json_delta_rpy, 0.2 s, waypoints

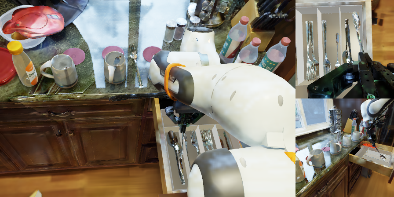R 398 37 275, -36 -5 -93, -14 99 0, 4. Camera -27 197 1091, 54 -4 -84, 7 -99 9

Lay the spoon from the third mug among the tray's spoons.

{"arm": {"position": {"x": -9.6, "y": -3.0, "z": -35.7}, "rotation": {"roll": 0.0, "pitch": 1.0, "yaw": -0.2}, "grip": 0.00}}
